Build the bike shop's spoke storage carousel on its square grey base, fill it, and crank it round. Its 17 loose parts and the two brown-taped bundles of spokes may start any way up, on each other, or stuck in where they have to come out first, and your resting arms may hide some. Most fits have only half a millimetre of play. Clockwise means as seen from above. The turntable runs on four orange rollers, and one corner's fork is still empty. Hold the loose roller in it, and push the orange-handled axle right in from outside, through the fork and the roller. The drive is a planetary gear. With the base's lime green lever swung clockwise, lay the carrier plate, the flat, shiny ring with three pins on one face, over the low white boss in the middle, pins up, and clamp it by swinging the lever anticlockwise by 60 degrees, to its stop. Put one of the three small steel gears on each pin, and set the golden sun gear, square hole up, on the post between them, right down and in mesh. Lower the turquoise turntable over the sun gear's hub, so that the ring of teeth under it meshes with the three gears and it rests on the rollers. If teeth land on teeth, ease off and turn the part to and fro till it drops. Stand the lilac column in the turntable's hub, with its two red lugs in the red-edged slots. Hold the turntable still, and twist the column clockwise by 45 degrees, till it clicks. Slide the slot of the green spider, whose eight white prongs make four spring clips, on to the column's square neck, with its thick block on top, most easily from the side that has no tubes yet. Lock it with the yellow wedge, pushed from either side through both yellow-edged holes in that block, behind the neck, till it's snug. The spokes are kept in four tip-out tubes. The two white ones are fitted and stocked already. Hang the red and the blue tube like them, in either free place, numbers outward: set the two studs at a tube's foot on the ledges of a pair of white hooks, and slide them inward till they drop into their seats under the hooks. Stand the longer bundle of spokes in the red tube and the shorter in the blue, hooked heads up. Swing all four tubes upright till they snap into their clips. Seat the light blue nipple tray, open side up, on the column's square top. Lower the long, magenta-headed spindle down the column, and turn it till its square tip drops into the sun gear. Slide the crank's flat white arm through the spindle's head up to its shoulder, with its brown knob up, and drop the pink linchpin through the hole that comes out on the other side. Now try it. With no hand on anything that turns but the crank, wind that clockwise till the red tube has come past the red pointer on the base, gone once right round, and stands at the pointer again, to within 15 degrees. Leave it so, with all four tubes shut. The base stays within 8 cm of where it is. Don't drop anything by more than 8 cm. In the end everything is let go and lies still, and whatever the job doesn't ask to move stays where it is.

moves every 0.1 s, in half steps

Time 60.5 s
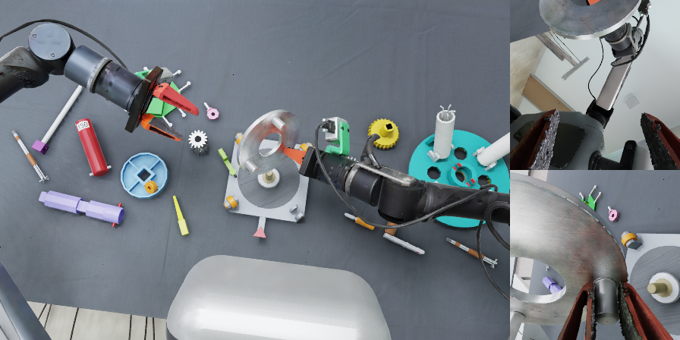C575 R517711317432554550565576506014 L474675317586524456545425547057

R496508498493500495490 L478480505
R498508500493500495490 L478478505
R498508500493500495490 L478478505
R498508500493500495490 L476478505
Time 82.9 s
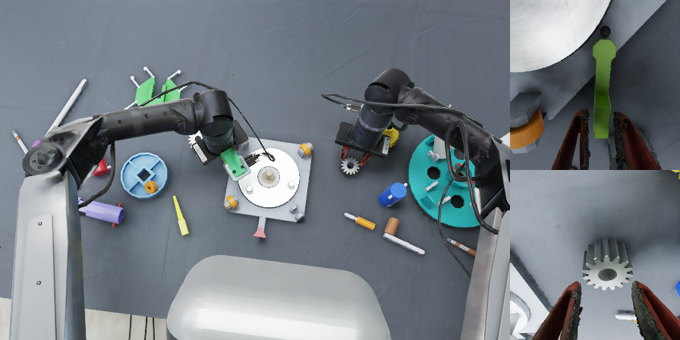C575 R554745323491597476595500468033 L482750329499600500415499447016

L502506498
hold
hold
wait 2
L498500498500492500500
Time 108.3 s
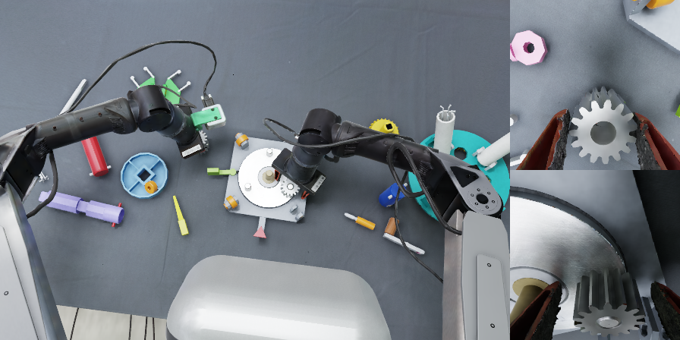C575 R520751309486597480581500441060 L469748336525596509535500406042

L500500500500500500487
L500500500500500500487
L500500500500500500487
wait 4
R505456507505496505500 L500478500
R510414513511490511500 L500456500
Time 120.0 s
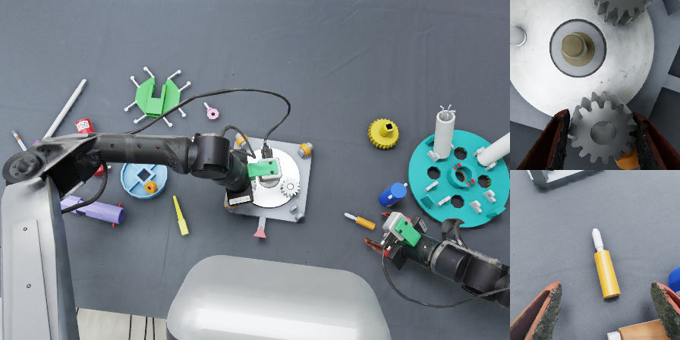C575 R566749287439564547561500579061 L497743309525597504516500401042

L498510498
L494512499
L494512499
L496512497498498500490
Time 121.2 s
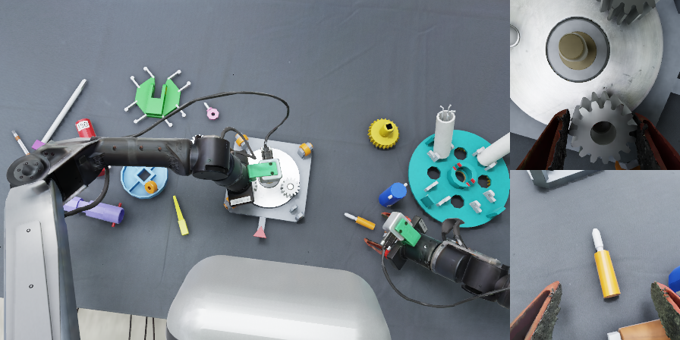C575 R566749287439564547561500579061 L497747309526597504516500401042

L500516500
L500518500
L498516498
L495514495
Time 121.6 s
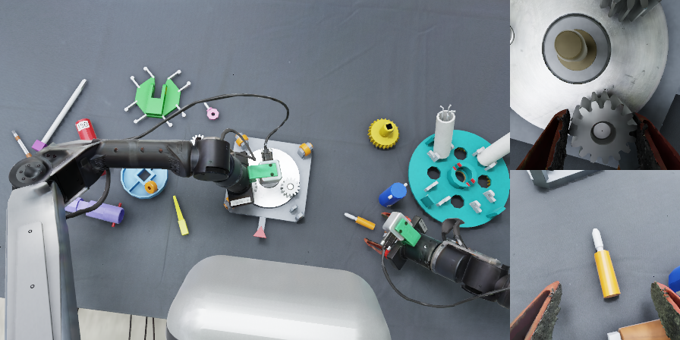C575 R566749287439564547561500579061 L497749309526597504515500401042

L495512495
L493514495496498502490
L493516493
L493514493
L493512495
L493510495
L496508497
L498504498
L498504498
L498502500500500500490
L500500500
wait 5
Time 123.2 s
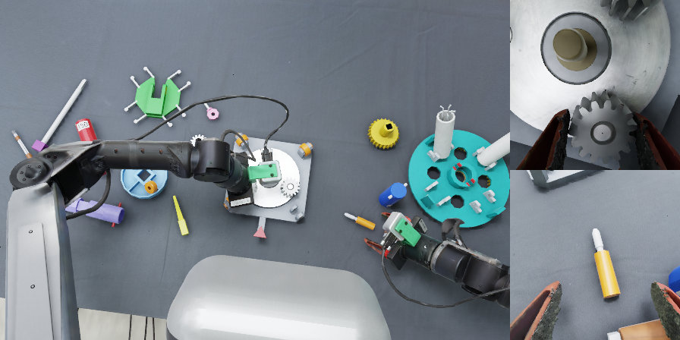C575 R566749287439564547561500579061 L497750309526597504515500401042

L500500500500500500521
L500500500500500500521
L500500500500500500515
L500504498
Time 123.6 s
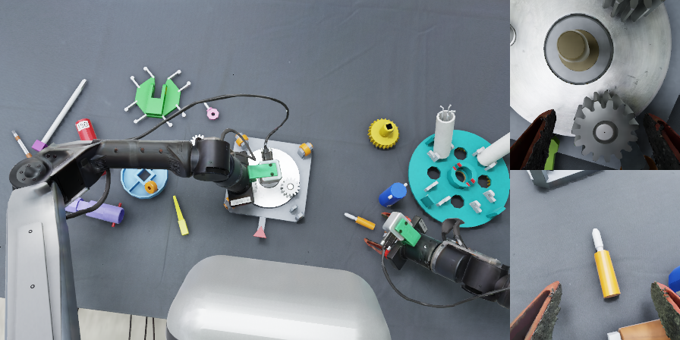C575 R566749287439564547561500579061 L497749310526597504515500401061

L500504498
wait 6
L492472501
L484444500
L464414522
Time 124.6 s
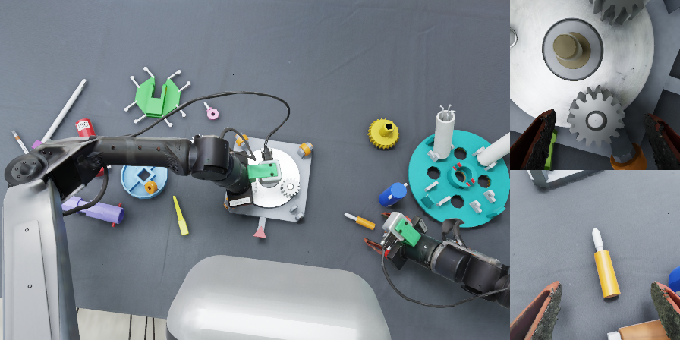C575 R566749287439564547561500579061 L496743309526597502514499401061

L445402545
L442412551
L451424546
L471458526
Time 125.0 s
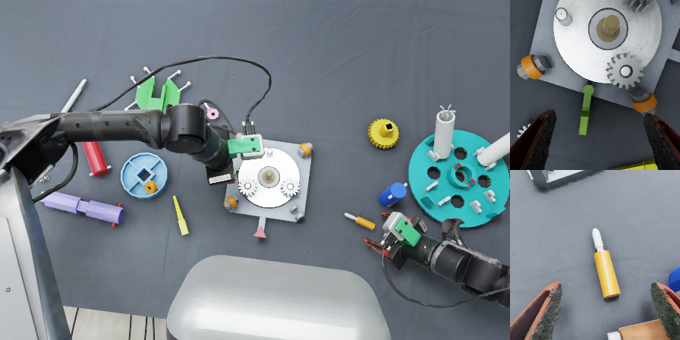C575 R566749287439564547561500579061 L488728317525597504515500401061

L487484512
L496498500
hold
hold
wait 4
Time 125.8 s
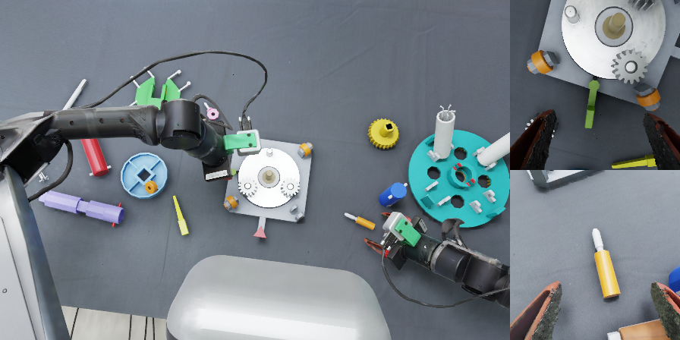C575 R566749287439564547561500579061 L487727317525597505515501401061

L481520525500490498500
L435570576498472498500
L377618612498456502500
L366614593499458506500
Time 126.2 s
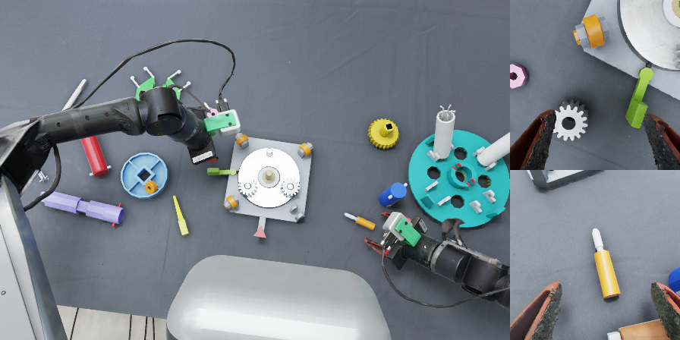C575 R566749287439564547561500579061 L478737330526596508529500404061

L420564540499476506500
L475520509500494502500
L506498503
L506498501
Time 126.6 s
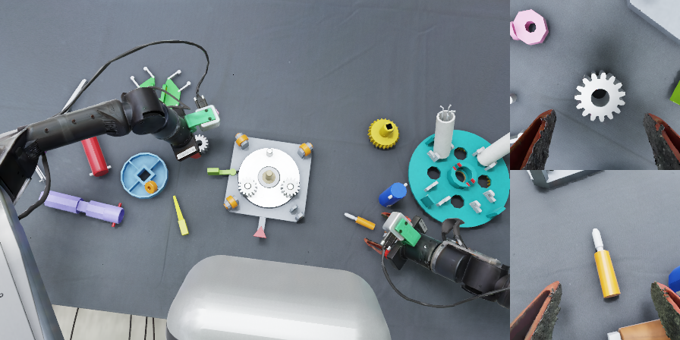C575 R566749287439564547561500579061 L466746334523597510539500408061

L504500502
L504500502
L504498502
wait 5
L502508500
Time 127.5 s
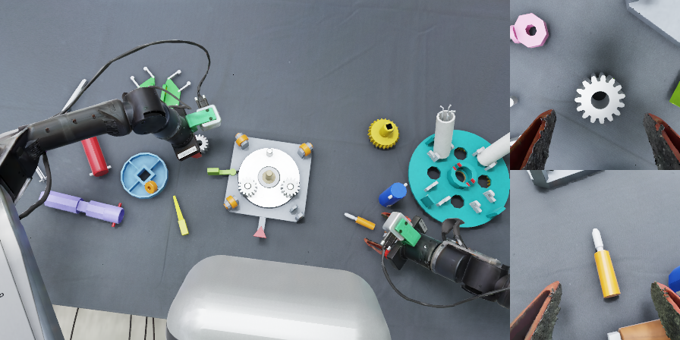C575 R566749287439564547561500579061 L467746334523597510539500408061

L504516502
L506520501
L504522500
L502520498
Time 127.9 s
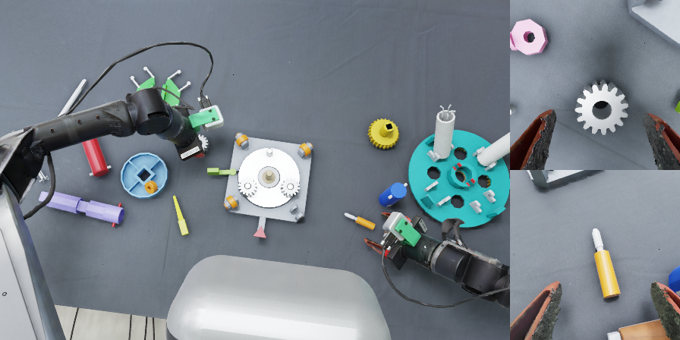C575 R566749287439564547561500579061 L468748335523597511538501408061

L502518500
L500516500
L500516500
L500514500
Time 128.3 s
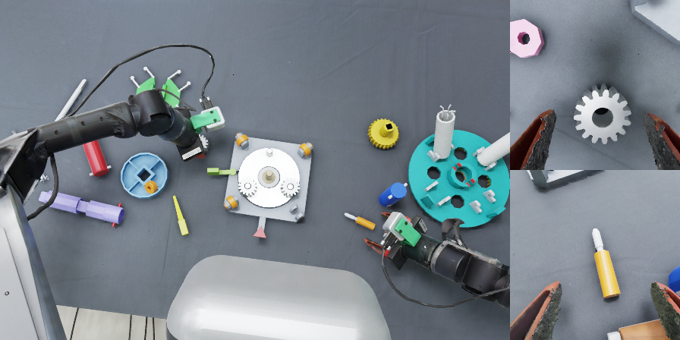C575 R566749287439564547561500579061 L469750335523597511538501408061

L502514500
L502514500
L502516498
L500516498
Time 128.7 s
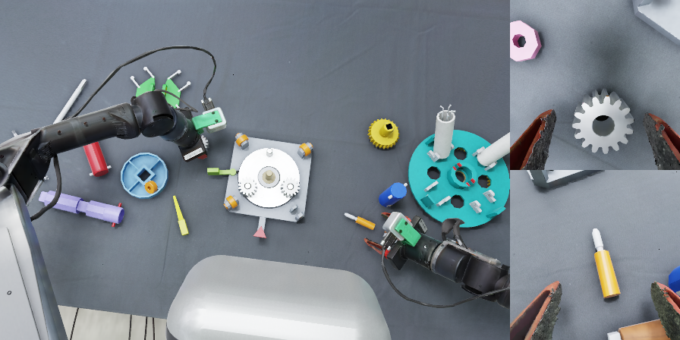C575 R566749287439564547561500579061 L469752336523597511538501408061

L500516498
L500514500
L500514500
L500514500
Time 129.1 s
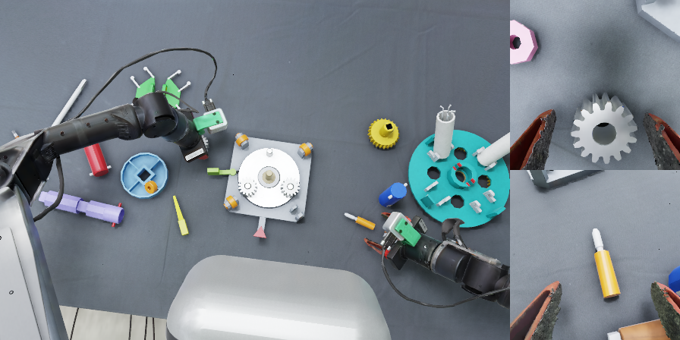C575 R566749287439564547561500579061 L470754336523597510538501408061

L500512498
L500508498
L498506498
L498504498
L498504498
L498504498
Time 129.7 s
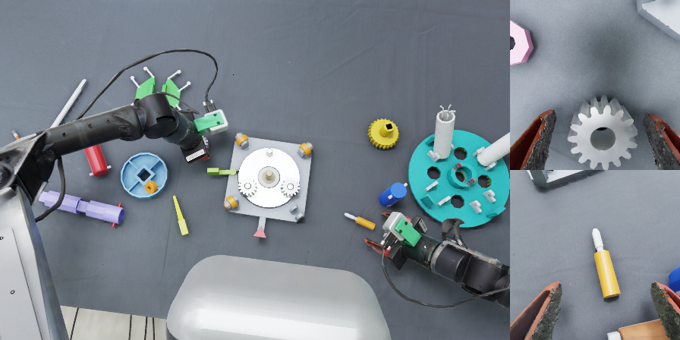C575 R566749287439564547561500579061 L470755336523597510538501408061

hold
hold
hold
hold
L498500500500500500466
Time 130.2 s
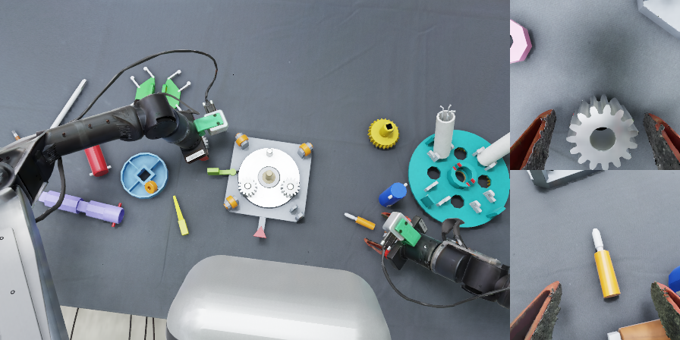C575 R566749287439564547561500579061 L470755336523597510538500408055

L498500502500500500466
L500500500500500500479
L500500500500500500487
L500500500500500500487
L500500500500500500487
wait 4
L500478500
L500454500
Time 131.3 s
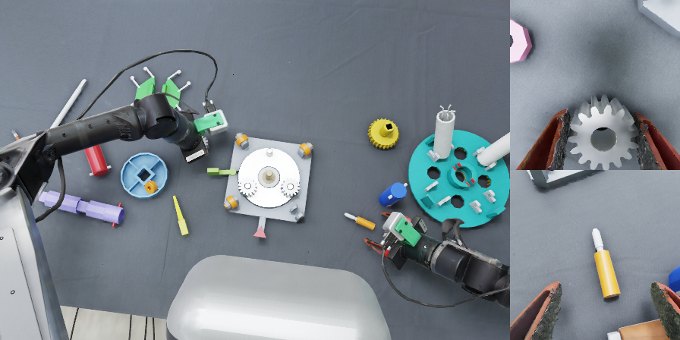C575 R566749287439564547561500579061 L470754335523597509538500408042

L528420497
L552392500
L564402500504502498490
L570424495
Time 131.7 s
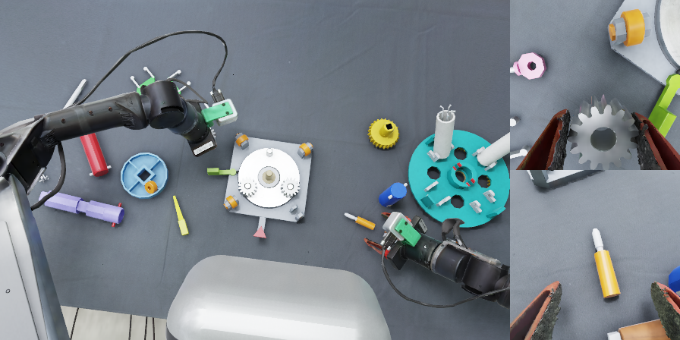C575 R566749287439564547561500579061 L475740335523597510540500409042

L557458491
L547476492502502500490
L539484493
L539484493
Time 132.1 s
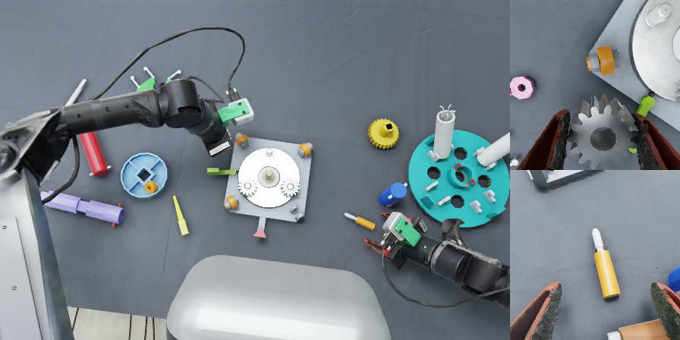C575 R566749287439564547561500579061 L484736333523597510541499409042

L538482495
L536486498
L538490497
L538494497
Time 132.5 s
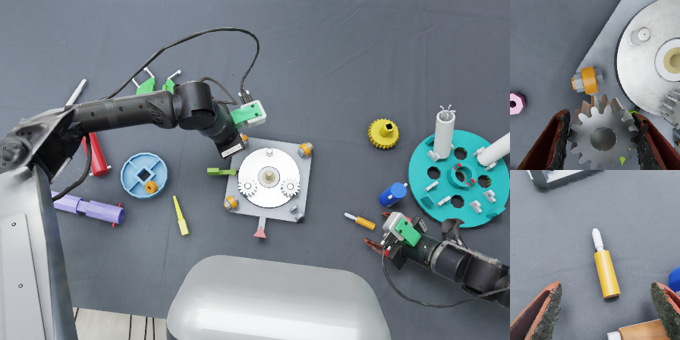C575 R566749287439564547561500579061 L491735332523597510540500408042

L538496497
L536496498
L534498496500500500490
L532502496
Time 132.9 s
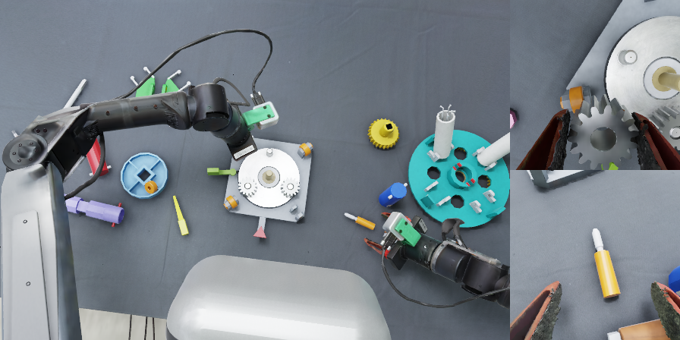C575 R566749287439564547561500579061 L496736331523597510540499409042

L530504496
L526506497
L526506497
L522504497
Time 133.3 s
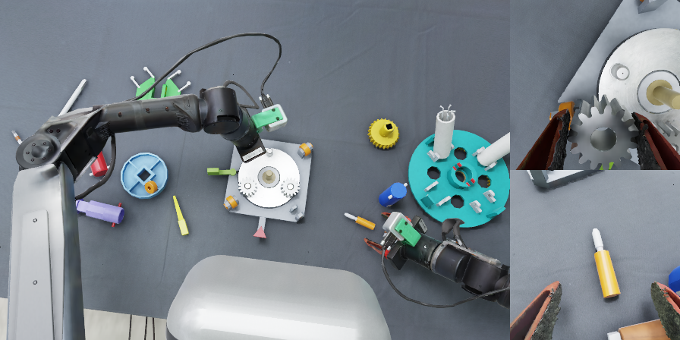C575 R566749287439564547561500579061 L500738331523597510541499409042

L522502497
L520502498
L518502500
L516502498
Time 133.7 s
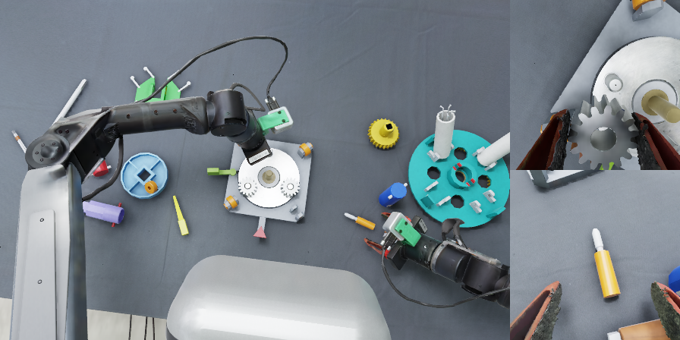C575 R566749287439564547561500579061 L503739330523597510541499409042

L516500500
L514498498
L514498498
L514498500
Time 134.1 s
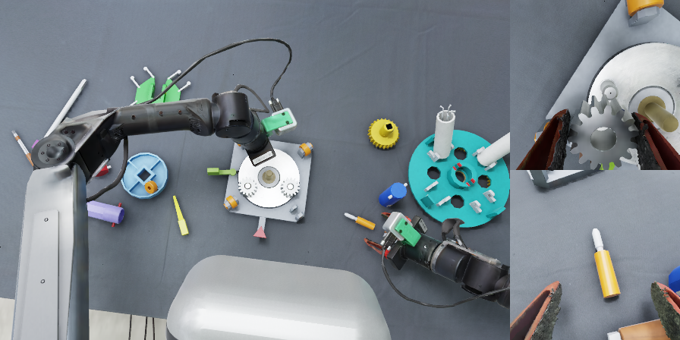C575 R566749287439564547561500579061 L505740330523597510541499409042

L512498501
L510500501
L510500499
L510502499
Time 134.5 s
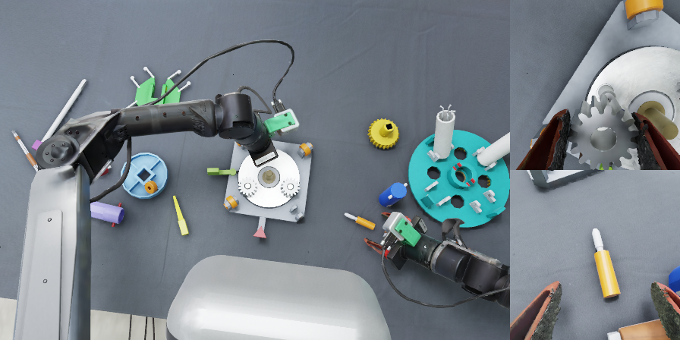C575 R566749287439564547561500579061 L506741330523597510541499409042

L512500499
L512502501502498500490
L512502501
L510500499
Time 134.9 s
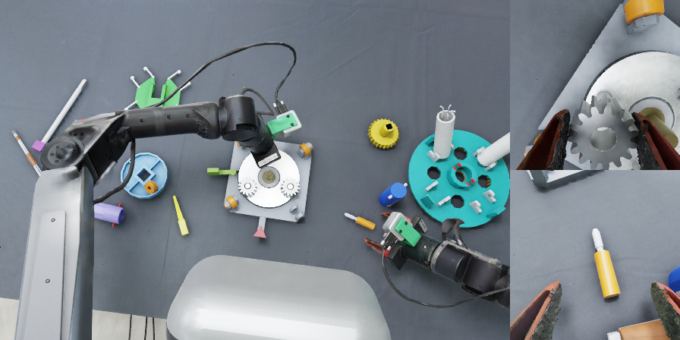C575 R566749287439564547561500579061 L507743330523597510542500409042

L508496499
L506494501
L504494502
L504494502
L504494502
L504494502
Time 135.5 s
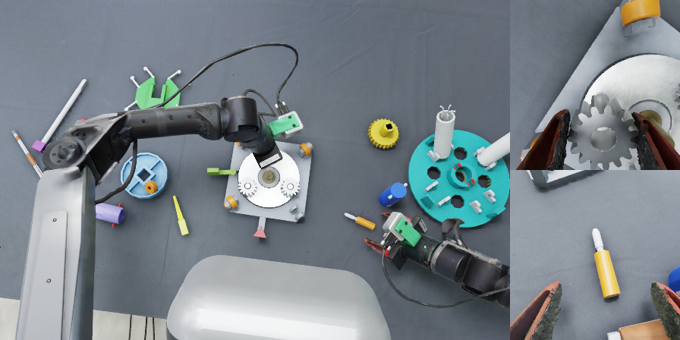C575 R566749287439564547561500579061 L508743329523597510542500409042

L502496502
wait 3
L502502502
L506502501500502500490
L510504501
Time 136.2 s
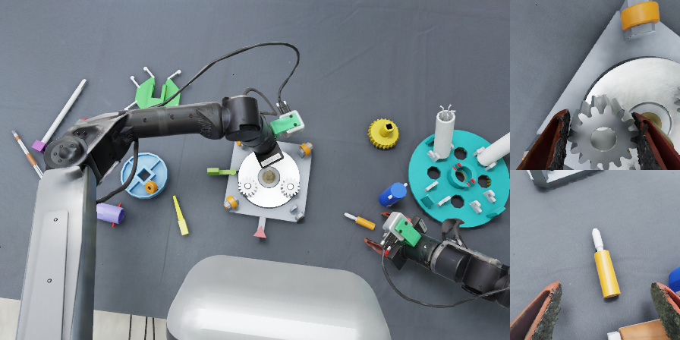C575 R566749287439564547561500579061 L509742330523597511541500409042

L508504501498504500490
L504506500
L502506498
L502506496
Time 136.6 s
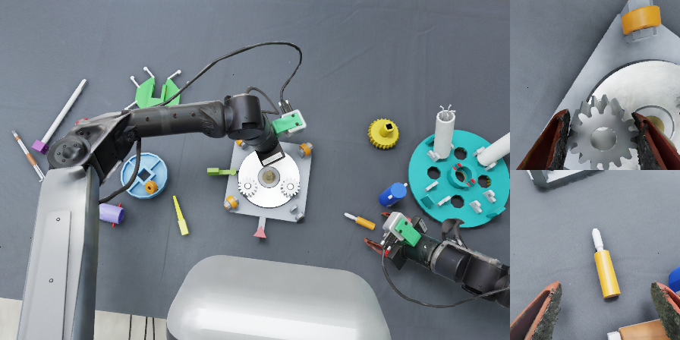C575 R566749287439564547561500579061 L509743330523597511540501408042

L502506496
L502510496
L502512498
L501512494
L501512492
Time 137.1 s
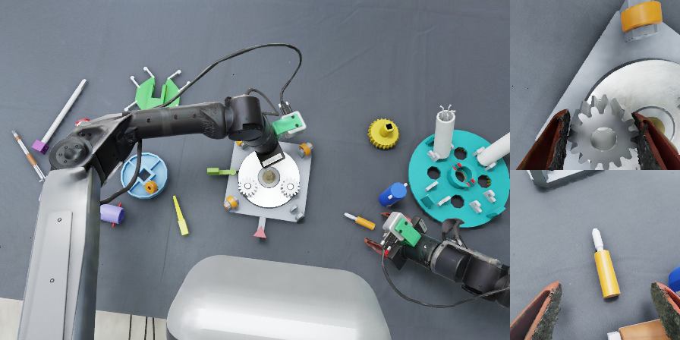C575 R566749287439564547561500579061 L509744330523597510540500408042

L499512490498500500490
L499510492
L495510495
L493512495496498500490
L493512495
L493514491
L493516491
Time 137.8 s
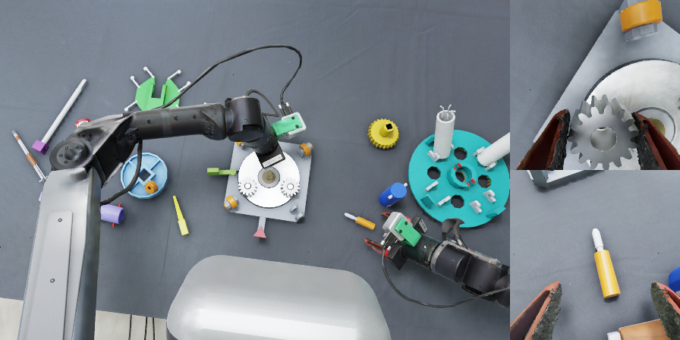C575 R566749287439564547561500579061 L510745330523597510540500408042

L493514491
L495516493
L497516494
L498518496
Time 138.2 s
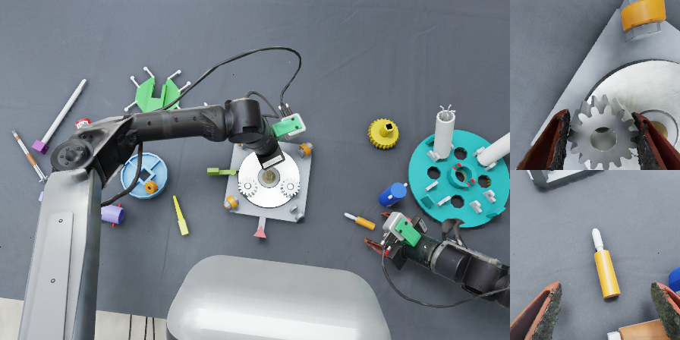C575 R566749287439564547561500579061 L510746330523597510540500409042

L498518498
L498514496
L500512496500502500490
L500514498
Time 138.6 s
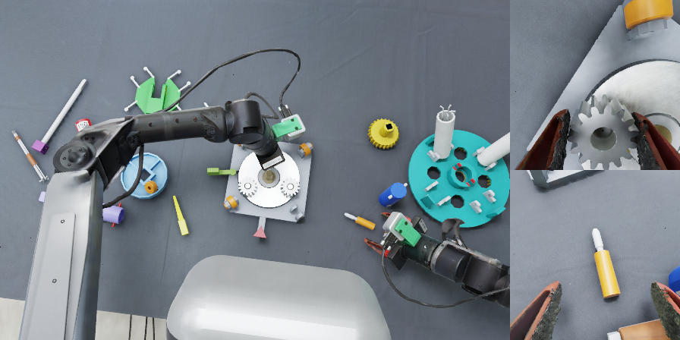C575 R566749287439564547561500579061 L510748330523597510540500409042

L500516498
L500516500
L500512500
L500510496
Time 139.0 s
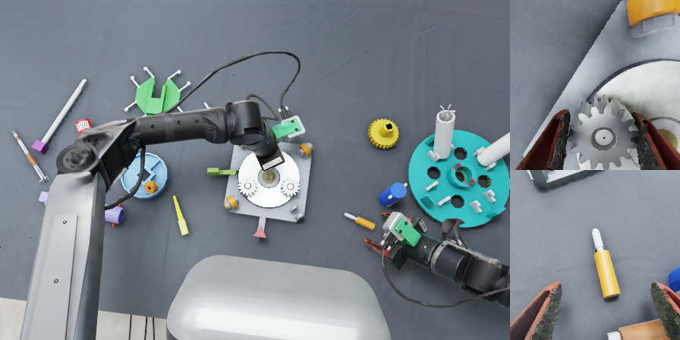C575 R566749287439564547561500579061 L510750330523597509540500408042

L497510494
L495512493
L495512495
L495512493496500500490
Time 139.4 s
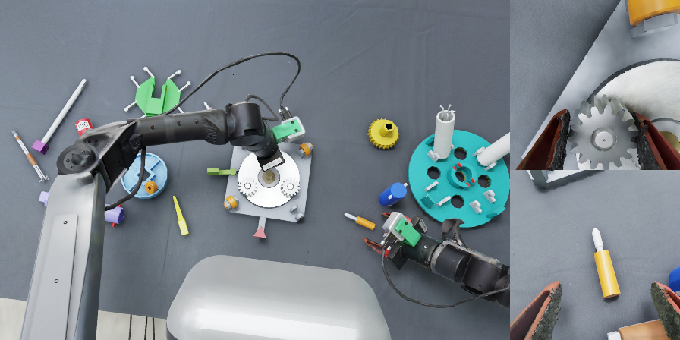C575 R566749287439564547561500579061 L510751330523597510540500408042

L495514491
L493516489496498500490
L493516491
L495514489
L495514489
L495512491
L497510494
L497506494
L496506497
L498504498500500500490
L500502498
L500500498
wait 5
L500500500500500500521
L500500500500500500521
L500502498500500500515
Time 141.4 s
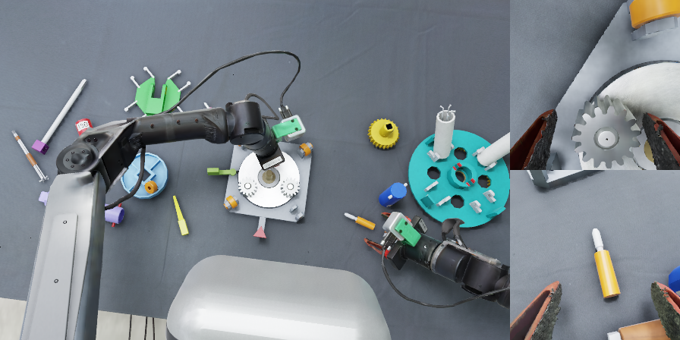C575 R566749287439564547561500579061 L510750330523597510540500408059

L500506496
L500506496
L500504498
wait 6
L487464495
L475430491
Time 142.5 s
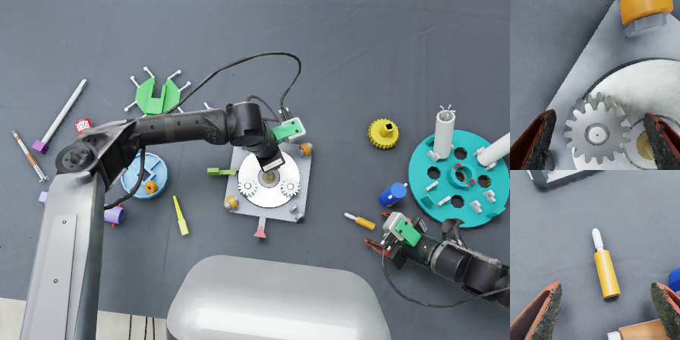C575 R566749287439564547561500579061 L510750329523597509540499408061

L452404490
L429400495
L418404490
L416404488
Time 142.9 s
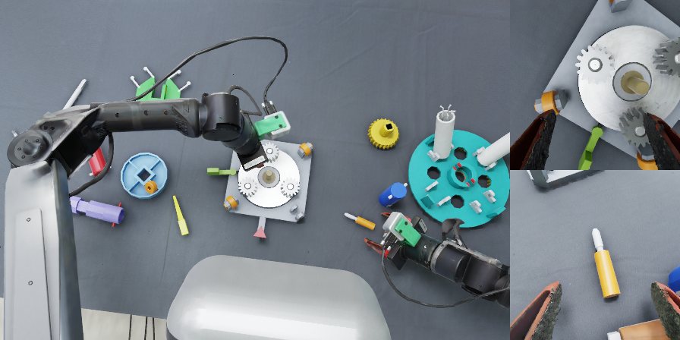C575 R566749287439564547561500579061 L499730324523597509539499408061

L426414491
L435426494
L460458499
L480484500
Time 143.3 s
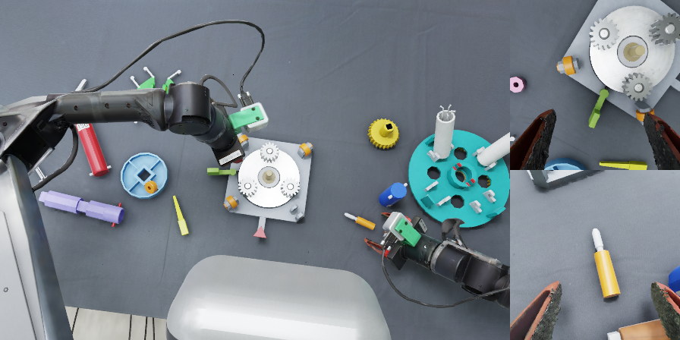C575 R566749287439564547561500579061 L490718324523597510540500408061

L494496499
L496500497
L496500498
L498500498
L498500498
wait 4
L473518495500496504500
L405564481500482518500
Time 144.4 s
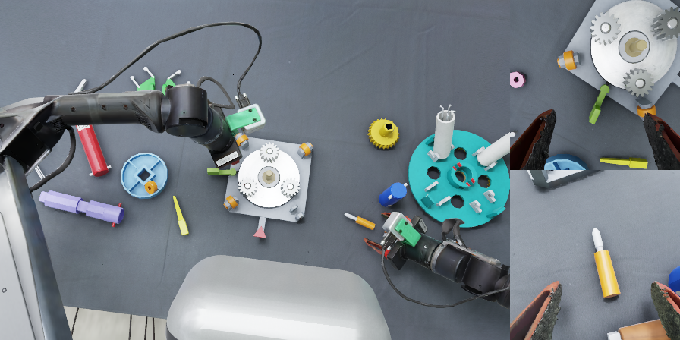C575 R566749287439564547561500579061 L486720323520597511542502409061

L326614461500466534500
L280632434499458542500
L291612421501460540500
L353568437501474528500
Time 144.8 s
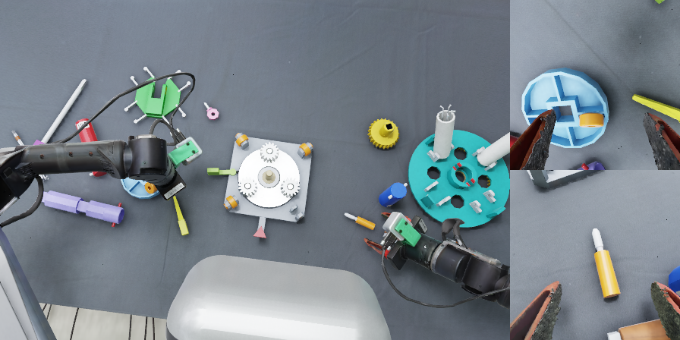C575 R566749287439564547561500579061 L453740313493599515560516422061

L433530466499490512500
L483506494
hold
L504498503
L504498503
L504498503
L502498504
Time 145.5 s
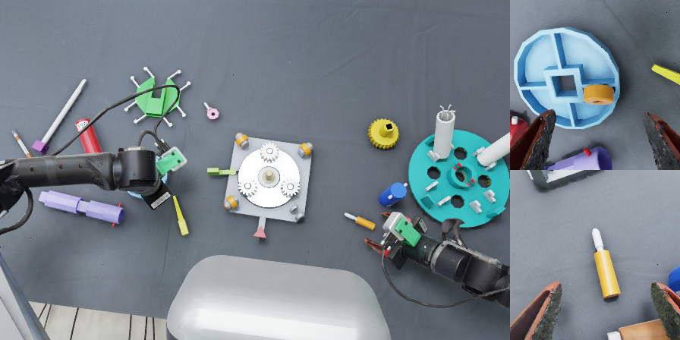C575 R566749287439564547561500579061 L444744308487598514563519424061

R497508506500500500471 L498506504493490491474
R495516513500500500471 L495510505486482482474
R495514511500498500483 L487508508490484487485
R483512510 L481504508495488495500
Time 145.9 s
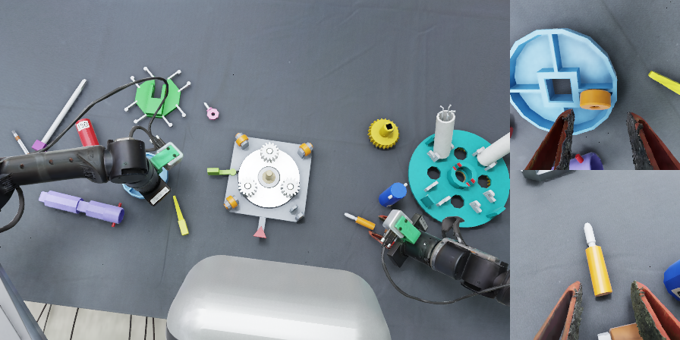C575 R567751288440565547561499579032 L444745309495600507569509429036

R481510510 L490504503493492495500
R479512511 L492506503493492495500
R479512509 L491504505495492495500
R481512508 L491504505495492495500
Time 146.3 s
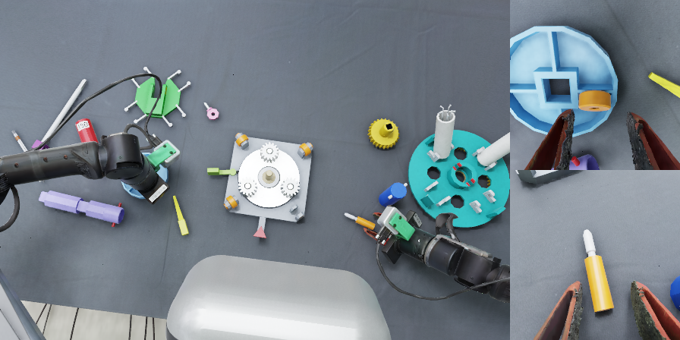C575 R564753290439564547561500579032 L444746309499600503572503431036

R483512506 L490504503495492495500
R487510506 L493502505496494497500
R490508501 L494506503
R494504499 L495508505
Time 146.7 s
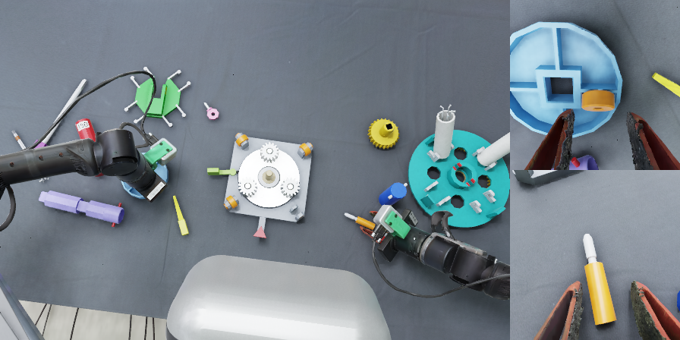C575 R563754291439564547561500579032 L443746309501600501574501433036

R494504499 L496512502
R496502500 L498512502
R496502500 L498512500
R496502500 L498512500
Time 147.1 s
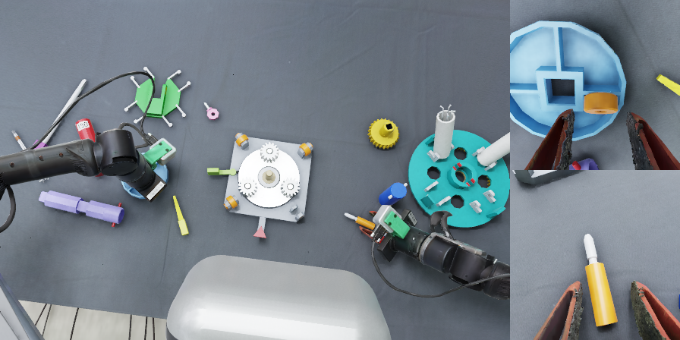C575 R563754291439564547561500579032 L442748310501600501575500434036

L498512500
L498512500
L500512502
L500512502
